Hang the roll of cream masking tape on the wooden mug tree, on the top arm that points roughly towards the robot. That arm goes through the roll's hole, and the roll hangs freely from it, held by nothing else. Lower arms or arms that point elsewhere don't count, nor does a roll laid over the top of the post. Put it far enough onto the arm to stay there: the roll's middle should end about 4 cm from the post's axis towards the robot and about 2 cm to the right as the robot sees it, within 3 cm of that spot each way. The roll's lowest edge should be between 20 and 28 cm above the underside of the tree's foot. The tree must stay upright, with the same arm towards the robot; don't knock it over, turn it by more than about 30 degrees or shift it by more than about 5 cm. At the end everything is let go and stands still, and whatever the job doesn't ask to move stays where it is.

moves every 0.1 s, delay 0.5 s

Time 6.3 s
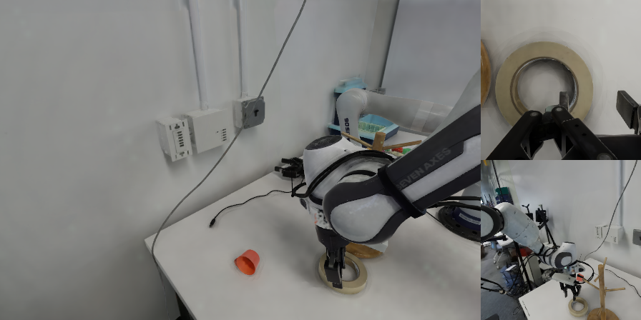C527 R555632344519598490455500411054e610493287

hold
R502507498
R503513498
R504517498
R505517498
R504515498
R504512498
R503507498
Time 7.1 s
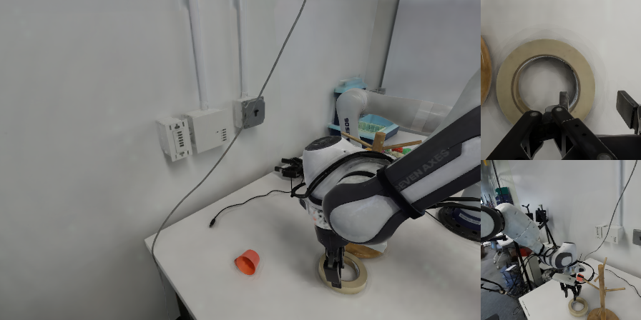C527 R555633345519598491456500410054e610493288

R502507498
R502507498
R503508498
R503506499
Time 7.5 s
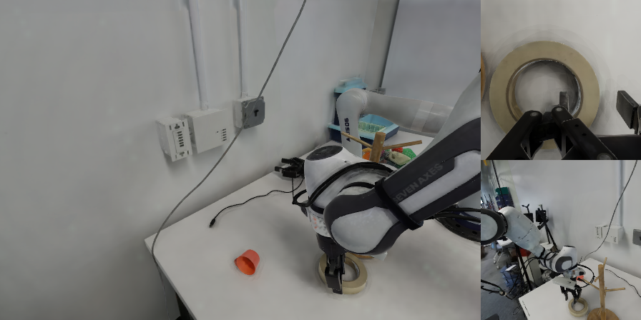C527 R556638344519598490456500410054e609496289

R502504499
R502501499500500500460
R501500499500500500460
R501499499500500500460
